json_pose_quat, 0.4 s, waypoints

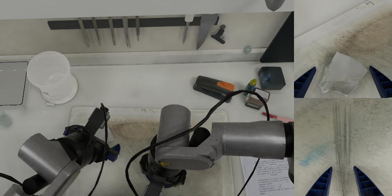R 248 -29 24, -18 9 -98, 43 90 0, 40. L 376 139 32, 43 -25 -87, -50 -87 0, 102. Camera 124 9 881, 41 -1 -91, -4 -100 0
{"right": {"position": [0.248, -0.029, 0.024], "rotation": [0.100, -0.221, -0.970, -0.024], "gripper": 0.040}, "left": {"position": [0.376, 0.139, 0.032], "rotation": [0.068, 0.933, -0.250, 0.251], "gripper": 0.102}}

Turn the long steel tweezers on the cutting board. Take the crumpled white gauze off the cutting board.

{"right": {"position": [0.248, -0.027, 0.023], "rotation": [0.100, -0.220, -0.970, -0.026], "gripper": 0.000}, "left": {"position": [0.376, 0.140, 0.030], "rotation": [0.070, 0.933, -0.250, 0.248], "gripper": 0.028}}
